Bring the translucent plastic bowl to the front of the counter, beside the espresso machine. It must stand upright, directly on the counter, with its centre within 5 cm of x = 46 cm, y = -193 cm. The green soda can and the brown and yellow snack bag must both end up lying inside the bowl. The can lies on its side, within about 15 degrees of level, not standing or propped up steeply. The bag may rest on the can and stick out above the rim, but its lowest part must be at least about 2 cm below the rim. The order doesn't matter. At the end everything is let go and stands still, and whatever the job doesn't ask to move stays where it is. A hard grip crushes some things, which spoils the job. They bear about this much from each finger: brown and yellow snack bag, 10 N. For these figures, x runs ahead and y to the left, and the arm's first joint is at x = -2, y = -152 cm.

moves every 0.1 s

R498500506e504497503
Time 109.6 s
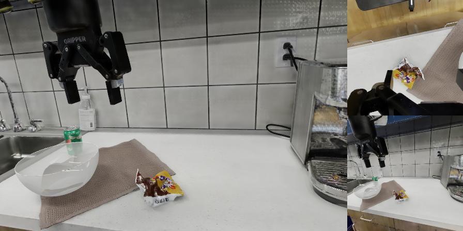C515 R468522336504600505409502542088e405440230

R491502521499499499500e513490514
R479505545497498498500e525481530
R462510571496497497500e536472552
R441518593494496496500e542466577
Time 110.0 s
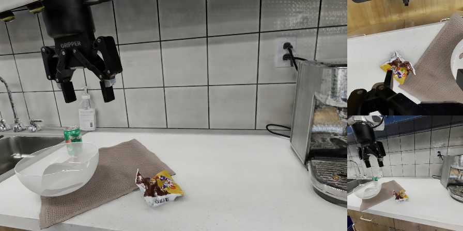C515 R460523348507600504408505538088e411437236

R418529606493494496500e539466599
R437525580494496498500e526475582
R421533578495496498500e515482591
R405540574496495499500e503490594
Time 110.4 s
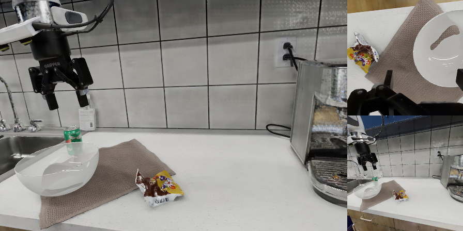C515 R436532373511599500406510531088e419430258

R381548570497494499500e492497598
R407538549497496499500e490500575
R409541538497497499500e483505569
R423536528498498500500e482508557
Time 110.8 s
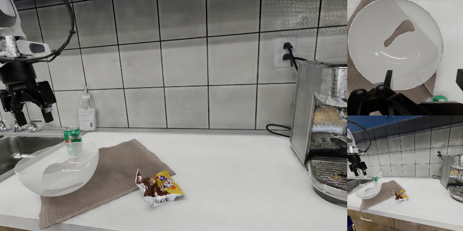C515 R405544387513599498404513524088e417429280

R438528521498498501500e484508544
R460518513e490506529
R482508509
R495501506
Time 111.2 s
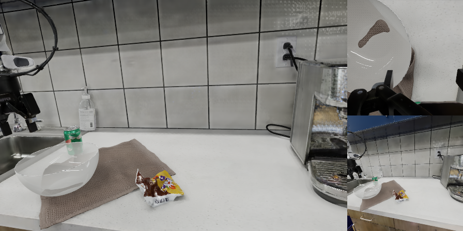C515 R392551390513599497403514521088e413431289

R499498504501503501500
R500498502
R500499501
R500499501
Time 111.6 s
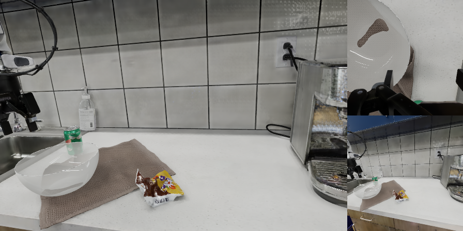C515 R392550391513599497403513522088e413431289

hold
hold
hold
hold
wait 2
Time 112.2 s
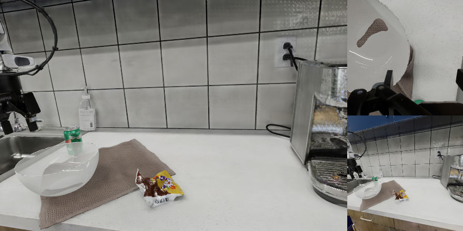C515 R392550391512599497404513523088e413431289

R504507496500499500460
R507515492500499500460
R511526487500499500463
R514532485500499500472
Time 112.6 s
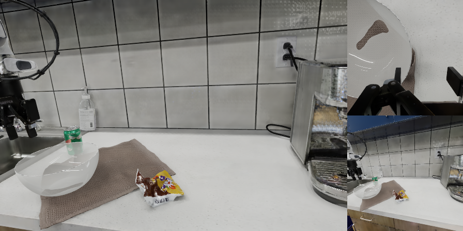C515 R394554390512599497404512524063e413431290

R513530486499499500482
R511528490499498500491
R508524494
R506521496
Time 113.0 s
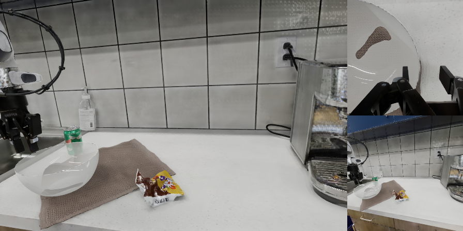C515 R396561387511599497404511525049e413431291

R506517497
R505515497500497499500
R505513498500497499500
R505513498500497498500
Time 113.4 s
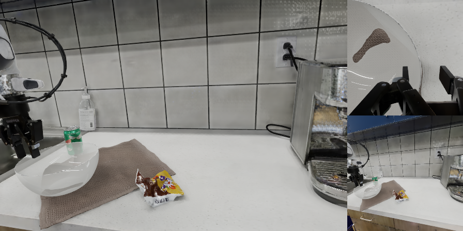C515 R396565386510599496404511525049e413432293

R506513498500497498500
R506513499500497498500
R506511499500497498500
R506508499500497498500
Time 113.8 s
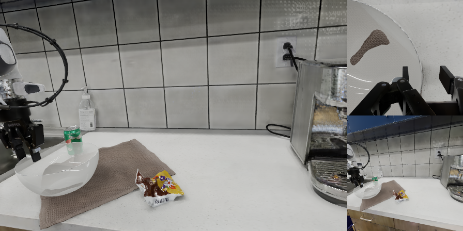C515 R396567386510599496404511525049e413432295

R506505499501497498500
R505503499501497498500
R505503499500497498500
R505503498500497498500
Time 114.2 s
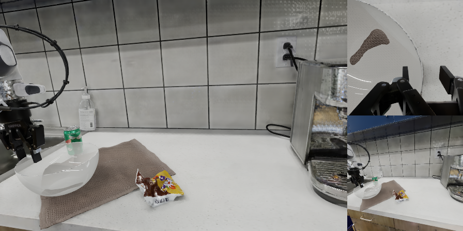C515 R397568386510599497404511525049e413433295

R505502499500497498500
R503502499
R502501500
hold
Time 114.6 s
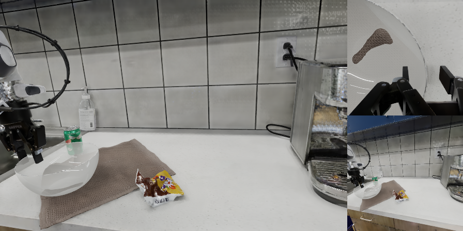C515 R398569386512599497403512523049e413433295

hold
hold
R500500500500500500460
R500500500500500500460
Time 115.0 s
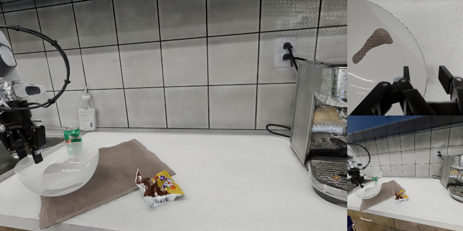C515 R398569386512599497403512523042e413433295

R500500500500500500460
R500500500500500500463
R500500500500500500472
R500500500500500500481
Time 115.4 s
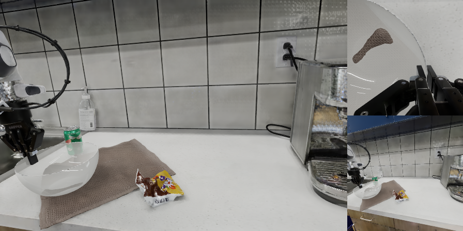C515 R398569386512599497403512523007e413433295

R500500500500500500491
hold
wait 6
R500490500
R500480500
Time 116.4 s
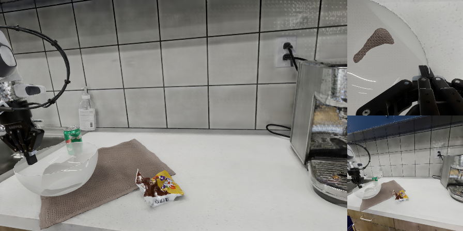C515 R398569386512599497403512523004e413432295

R503460500
R507441498
R521442494
R532451490
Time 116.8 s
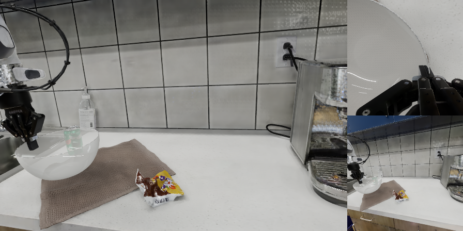C515 R402557387513599499403513523004e415431288

R539464487
R543479484
R543489483498500502496
R543494482
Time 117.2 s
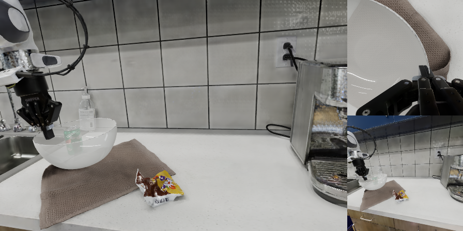C515 R416551386513599498404513523004e418429282

R530495485
R530494487
R532494488
R539494488
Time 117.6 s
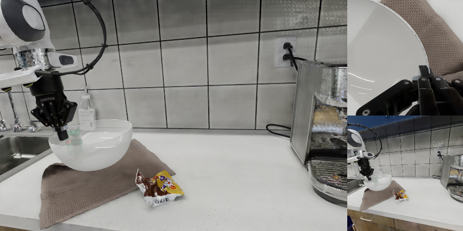C515 R425551383512599497404513523004e419429280

R531494490
R533494491
R535494492
R541494491
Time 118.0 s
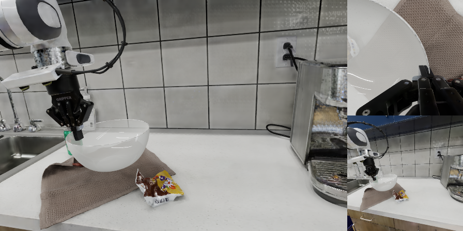C515 R438551381512599496404513523004e421429278

R531494493
R532494492
R534495492
R540495492
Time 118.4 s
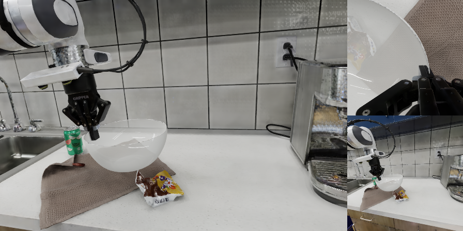C515 R449551379512599496404512523004e422429278

R531495493
R533495493
R535495494
R541495494
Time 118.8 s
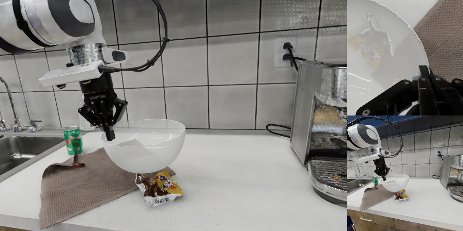C515 R459551377512599497403512523004e424429277

R532495496
R535495498
R537495499
R544496499
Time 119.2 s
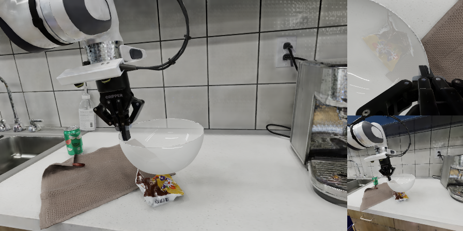C515 R469550374511599497403512523004e425429277

R536497501
R538498501
R539498501
R545498501
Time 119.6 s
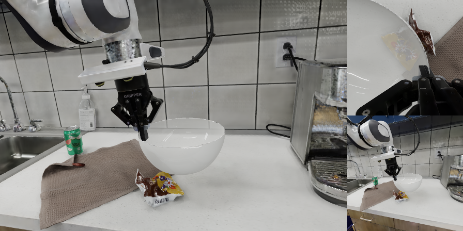C515 R482550371512599497403512523004e427429279

R535497502
R537497502
R538498503
R543498503
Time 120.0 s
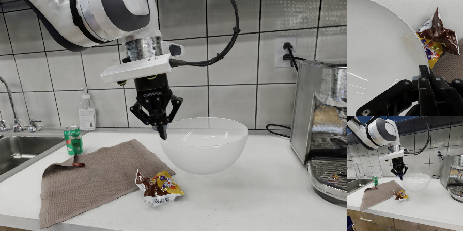C515 R494550369513599497403513522004e429430282

R534498504
R535499504
R537499505
R543499504
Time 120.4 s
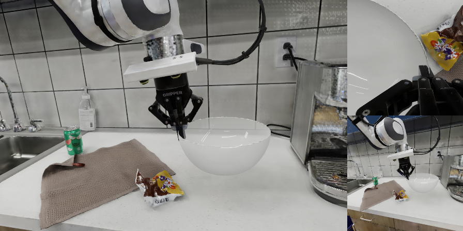C515 R505550367513599497403513522004e431431286

R534498505
R534507505
R534515506
R536521506
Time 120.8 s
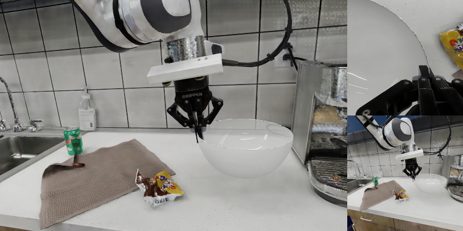C515 R516552366513599497403513522004e434433291

R529529506
R520532508
R511531509
R505525510
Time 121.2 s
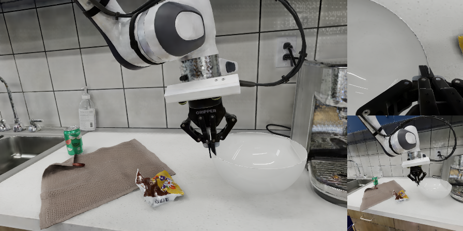C515 R522562365513599496403513522004e437436299

R503519511
R502514511
R501511511
R500509510
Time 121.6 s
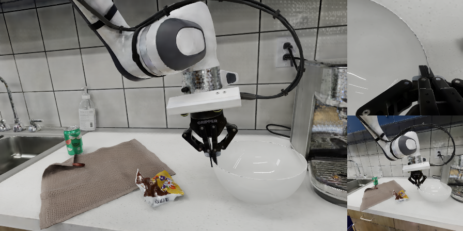C515 R522567365513599495403514522004e439438303

R500508510
R500508510
R500508510
R499509510
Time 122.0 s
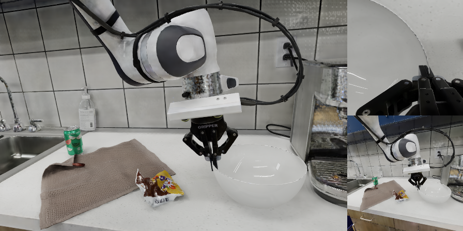C515 R522569365513599495403514522004e439439304

R499506509
R499503509
R499502509
R499502509
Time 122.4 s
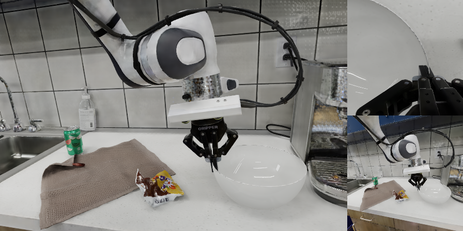C515 R523570365513599496403514522004e440439305

R499502509
R499502507
R499502505
R499502503
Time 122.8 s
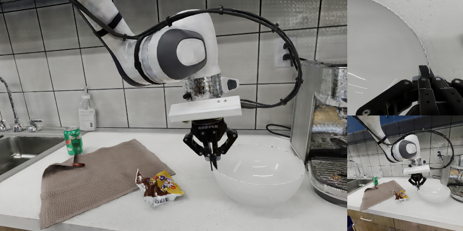C515 R523570367512599497403512523004e440440306

R499502501
hold
hold
hold
R499501499499501500536
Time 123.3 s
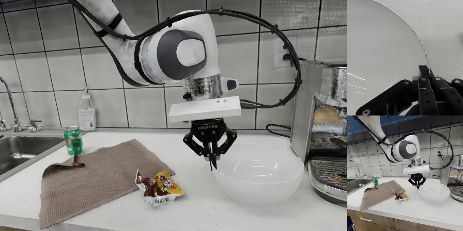C515 R523571368512599498403512523004e440440306

R499501499499501500536
R499501499499501500535
R500498500500501500526
R501495501501501500517
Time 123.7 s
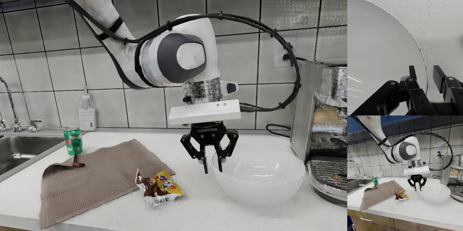C515 R522572367512599496403512522035e440441307

R501494501501501500509
R500495500
R499496499
R498497498
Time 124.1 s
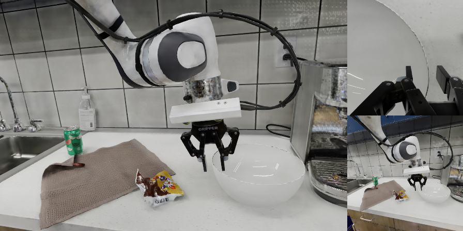C515 R523572368512599497403512522040e440441307

R498497498
R498497498
R498498497
R498499497
R498500497
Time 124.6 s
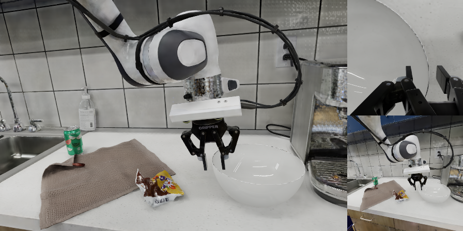C515 R523571368512599497403512523040e440440306

R498500498
R498501498
R498501499
hold
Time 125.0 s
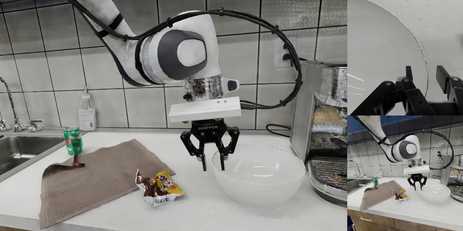C515 R522571367511599497403512523040e440440306

hold
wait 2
R499489501
R498479501
R493459503500499499540
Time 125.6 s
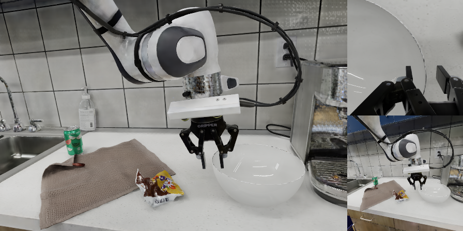C515 R522568368511599498403511524041e439439304

R491442503499499499540
R481446510497503502540
R473456516496508505537
R475472517496509505528
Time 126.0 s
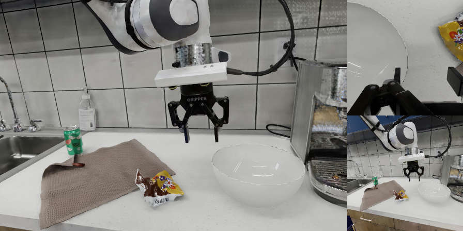C515 R515553370506600497404507528072e435435297

R473488521494511506520
R471499524493514508511
R474504525494513508500
R474506530494514508500
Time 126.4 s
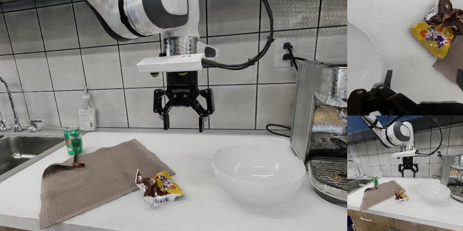C515 R504550375497600492408500540088e434435298

R473508532493515509500
R476508530493514508500
R475508532493514509500
R473508533493515509500
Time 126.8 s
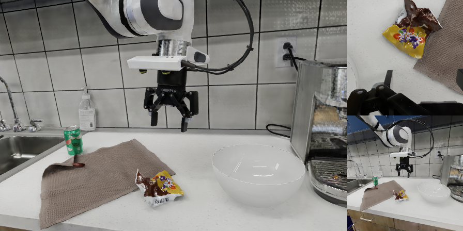C515 R495551381487598488414495551088e434437303

R476508531494514508500
R474508532493515509500
R472509533493515510500
R475509531494514509500
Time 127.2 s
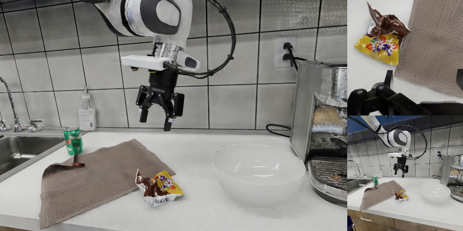C515 R485551388474596486424489564088e435440309

R474510532494514509500
R471510533493515509500
R474509530493514509500
R473510532493515509500
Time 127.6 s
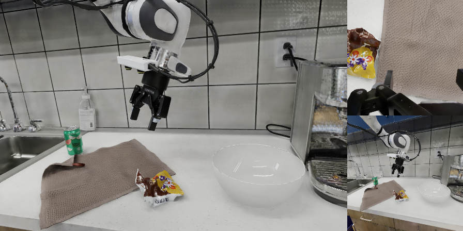C515 R473551396462591486437485576088e435444315

R471510533493516510500
R474510530494514509500
R472511531493514509500
R470511532493515510500
